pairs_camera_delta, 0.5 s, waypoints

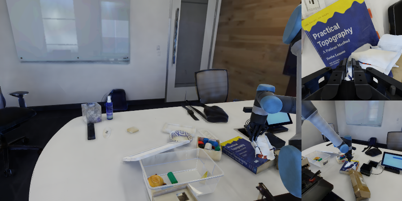R 567 209 1030, -4 94 34, 100 1 8, 9. Camera 661, 4 -94 -34

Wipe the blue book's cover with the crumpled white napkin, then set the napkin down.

position x=+7 y=+0 z=+3 rotation rx=-0.1 ry=+0.0 rz=+0.1 grip=-9
